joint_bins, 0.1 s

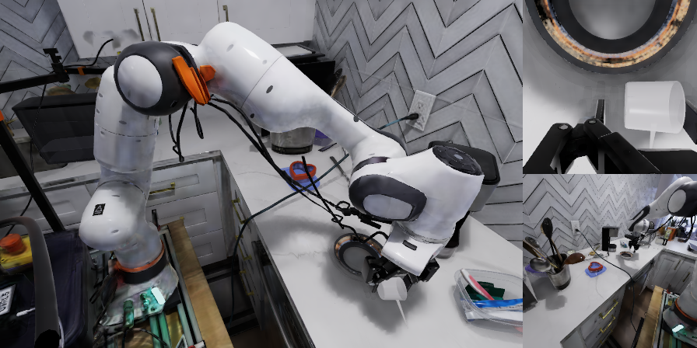R joints -18 19 -25 -108 13 124 68, 478 -394 32, 1 4 -100, 89 -45 -1, 70. Camera 81 -556 572, 38 73 -57, 88 -47 -2

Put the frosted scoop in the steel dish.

128 128 128 128 128 128 128 203
